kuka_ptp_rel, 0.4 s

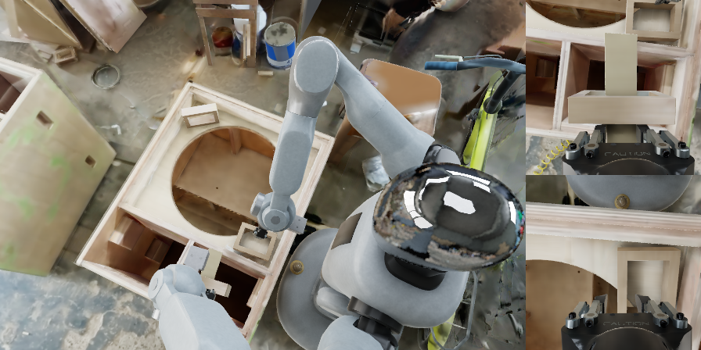R joints -123 -81 81 120 1 -8 -51, 319 6 757, 18 1 -98, -12 99 -1, 41. L joints 80 65 -35 -118 -78 22 39, 360 261 884, 0 0 -100, -98 -18 0, 39. Camera 198 223 1875, 16 -32 -93, -90 -44 0

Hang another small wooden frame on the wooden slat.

R: PTP_REL {A1 -4.01, A2 1.83, A3 1.84, A4 -0.33, A5 -4.02, A6 -0.88, A7 -3.19}
R: GRIP(41.9)
L: GRIP(0.0)
